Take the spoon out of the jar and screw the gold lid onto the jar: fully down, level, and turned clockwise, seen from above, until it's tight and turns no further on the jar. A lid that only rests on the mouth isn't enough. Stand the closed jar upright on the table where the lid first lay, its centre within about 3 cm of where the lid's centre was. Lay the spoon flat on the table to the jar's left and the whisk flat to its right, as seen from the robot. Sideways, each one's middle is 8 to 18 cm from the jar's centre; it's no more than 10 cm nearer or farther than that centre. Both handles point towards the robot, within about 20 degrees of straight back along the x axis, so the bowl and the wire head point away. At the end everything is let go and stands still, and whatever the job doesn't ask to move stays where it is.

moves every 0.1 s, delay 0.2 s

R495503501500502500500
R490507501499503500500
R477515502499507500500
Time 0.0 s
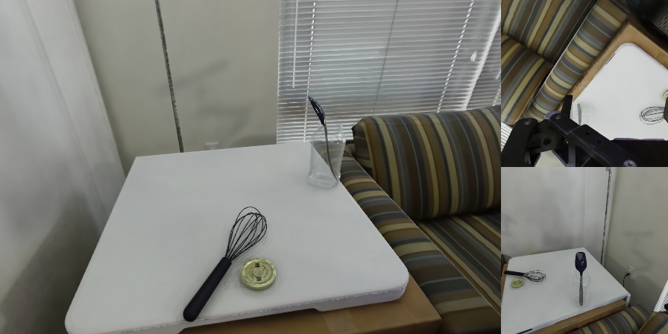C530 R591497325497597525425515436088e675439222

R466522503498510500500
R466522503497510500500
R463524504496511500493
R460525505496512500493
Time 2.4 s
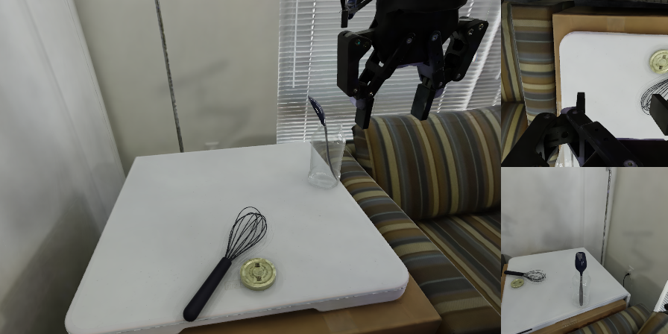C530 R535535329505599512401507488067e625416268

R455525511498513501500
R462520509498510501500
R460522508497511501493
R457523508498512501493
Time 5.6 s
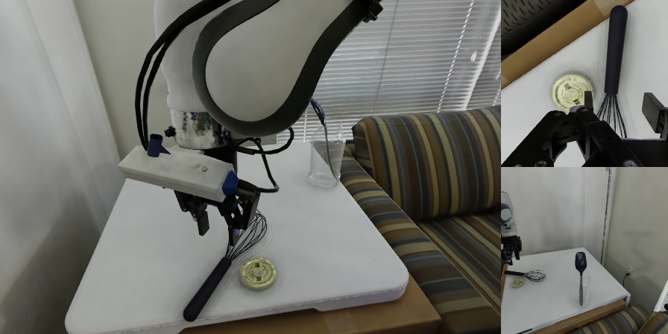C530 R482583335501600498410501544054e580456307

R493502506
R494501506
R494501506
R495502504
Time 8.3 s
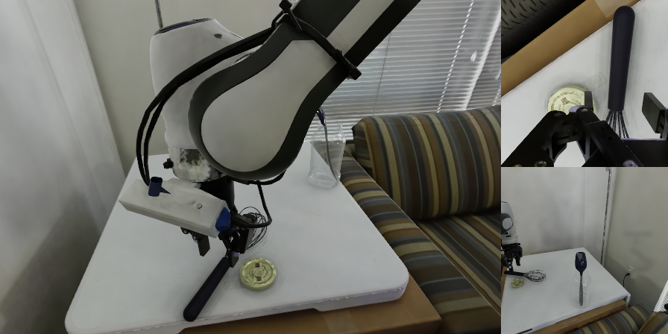C530 R482597333503600499411503546054e575464307

R490527504501501503500
R490517505502501503500
R490512505502501503500
R491508504502501503500
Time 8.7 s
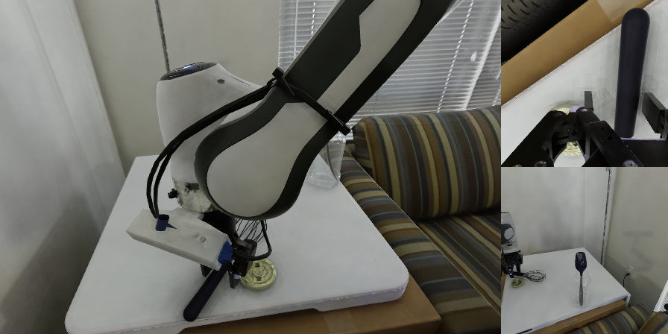C530 R482605333503600499411503546054e572470307

R491506503501501503500
R492505503501501503500
R493505503501500503500
R493505502501500503460
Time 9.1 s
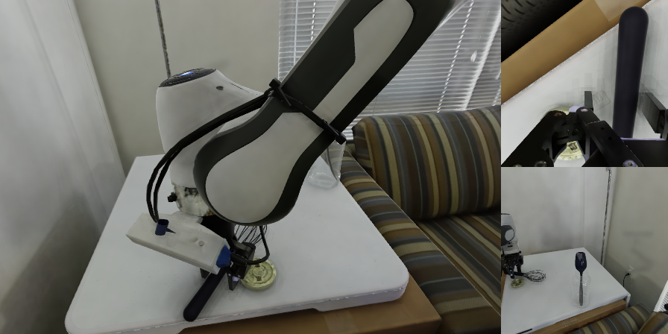C530 R481606333503600499411503546054e572471307

R494505502501500503460
R495505502501500502460
R497504502501500501460
R497502501501500501468
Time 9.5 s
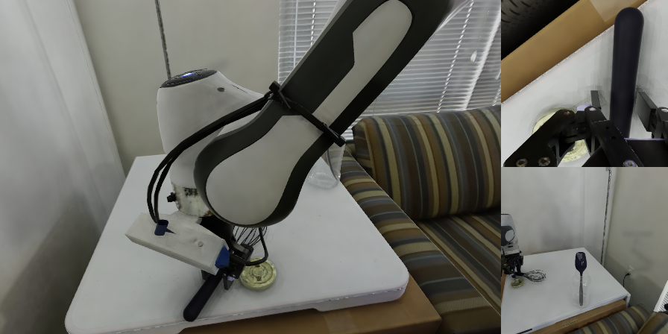C530 R480607334501600500411501546033e571472307

R498500500500500501477
R499500500500500500478
R500500500500501500478
hold
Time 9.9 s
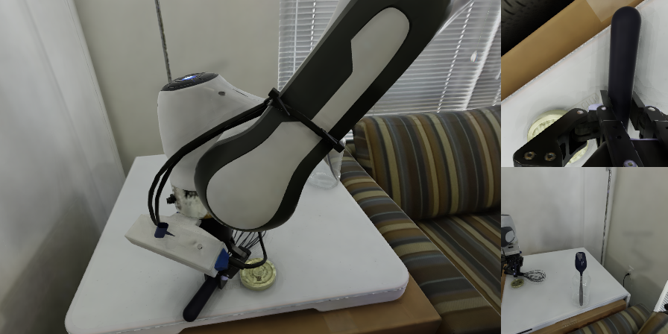C530 R479607334500600500411500546023e571473307

hold
hold
hold
R501494500500499500490
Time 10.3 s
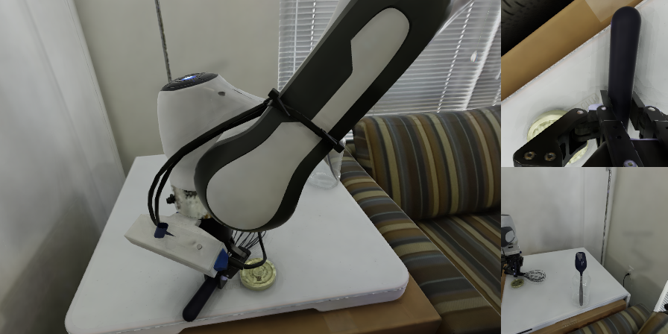C530 R479607334500600500412500547023e571472307

R502488501500497500490
R508478503500492500490
R514468505500488500490
R526464508499481500490
R539463509499477499490
R550469509498473498490
R555474507498471499490
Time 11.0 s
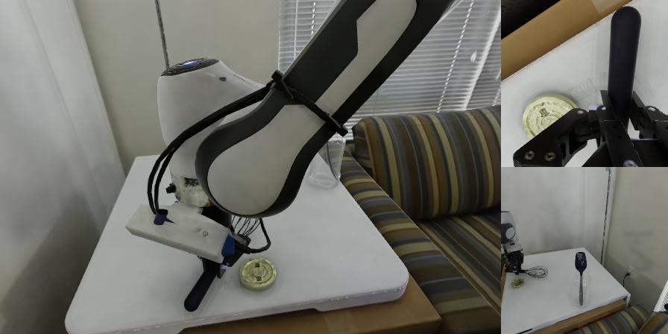C530 R481601338499600502406499535023e574468308

R557479506498469499490
R557481504498469499490
R556483503498469499490
R555484502498469500490
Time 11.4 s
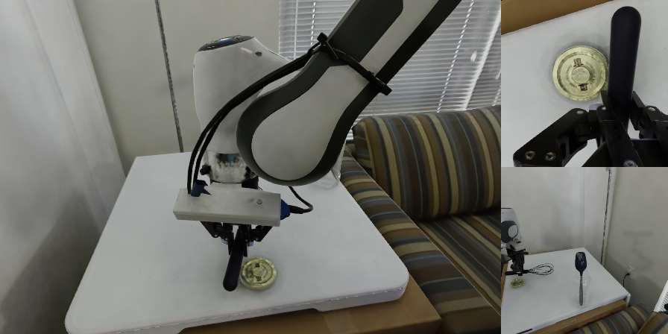C530 R493598344500600502400500508023e581461312

R555486502498468500490
R555487503498468500490
R554489503498468500490
R552489503498469500490
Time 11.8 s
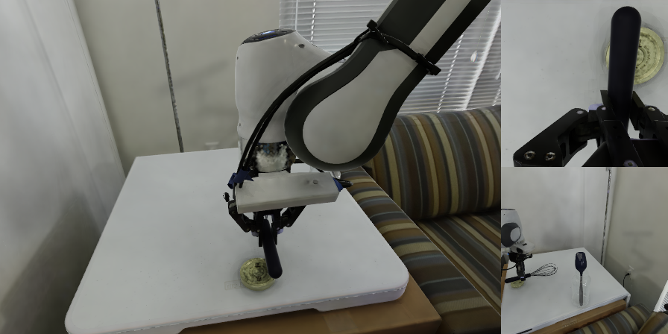C530 R506597348500600502402500480023e589455316

R540489498499477500490
R536491497499479500490
R532492495499480500490
R531493495499480500490
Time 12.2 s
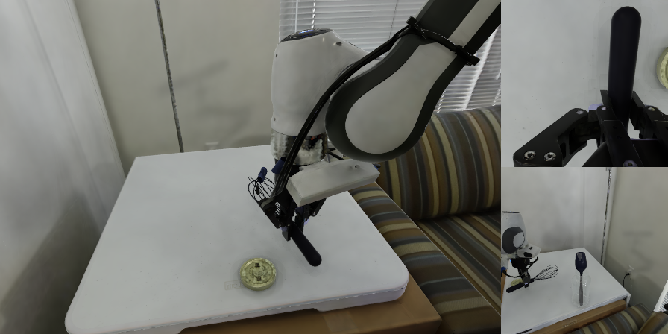C530 R517598352500600501410500457023e595453320

R525492495499485500490
R522493495499487500490
R519494494499488500490
R517495493499489500490
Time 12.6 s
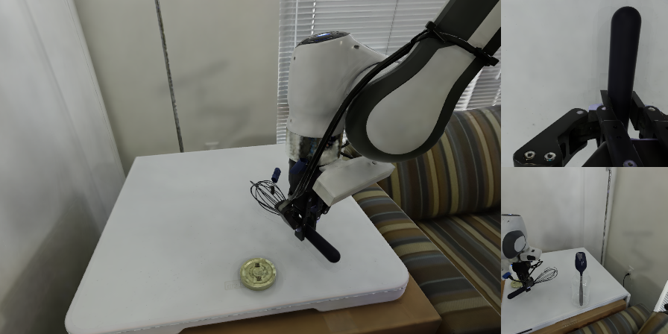C530 R523599354500600501416501446023e598452321

R516496493499489501490
R515496493499491501490
R514498493499492501490
R513500493499492501490
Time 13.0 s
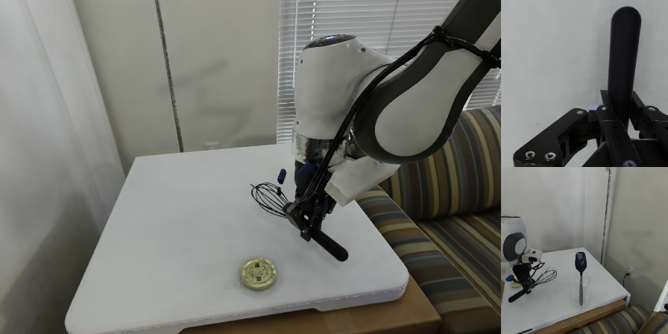C530 R525600354500600501420501439023e599452322

R511500493499493500490
R510499494499494500490
R508498494499495501490
R508497495499496501490
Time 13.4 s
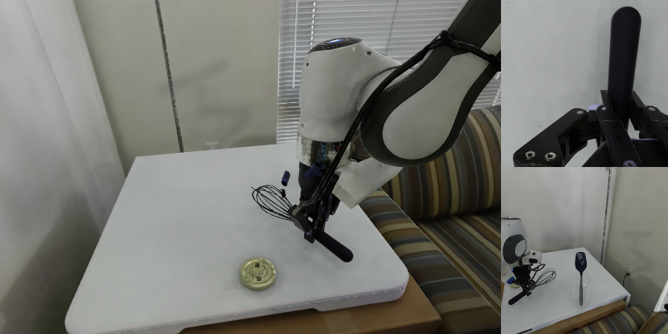C530 R526601354501600501423501437023e599452323

R508497495499496501490
R508496495499496500490
R507496495499497500490
R505495495
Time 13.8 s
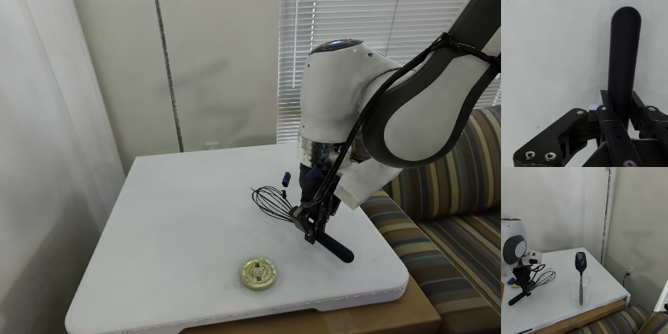C530 R527602354500600501424501435023e600452323

R503494496
R502494498
R501495499
R500497500
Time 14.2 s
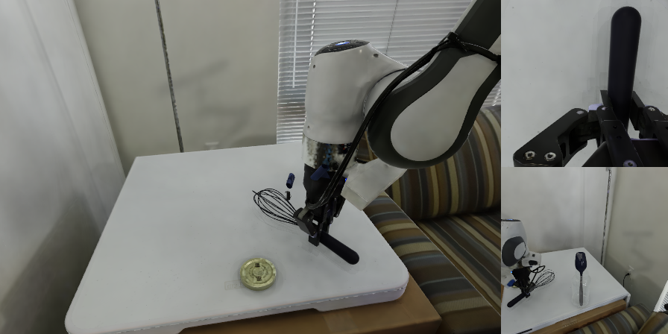C530 R528601353500600500425500434023e601452323

hold
hold
hold
hold
